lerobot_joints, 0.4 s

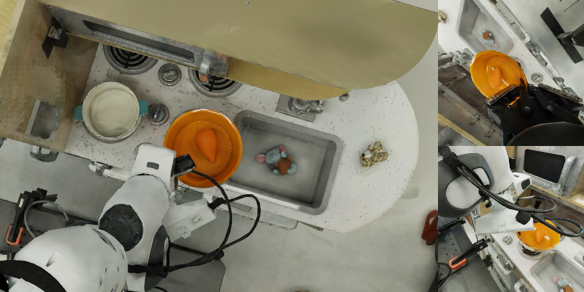R joints -5 39 -13 -141 -26 203 -37, 504 -114 135, 34 -7 -94, -70 65 -30, 5. Camera 482 -217 1335, 7 2 -100, 31 -95 0
{"j1.pos": -5.4, "j2.pos": 38.7, "j3.pos": -12.8, "j4.pos": -140.8, "j5.pos": -25.5, "j6.pos": 202.6, "j7.pos": -37.2, "grip.pos": 6}

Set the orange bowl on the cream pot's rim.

{"j1.pos": -13.6, "j2.pos": 37.3, "j3.pos": -4.8, "j4.pos": -139.4, "j5.pos": -50.1, "j6.pos": 201.5, "j7.pos": -48.6, "grip.pos": 0}
